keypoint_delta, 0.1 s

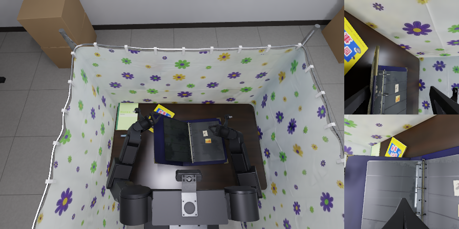R 217 1092 388, -69 54 48, 65 75 10, 0. L -106 1068 446, 66 44 61, 51 -86 6, 71. Camera 1289, -1 92 40, 100 1 0

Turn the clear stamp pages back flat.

R518517502498502496498502495 L462551498492505509492504500
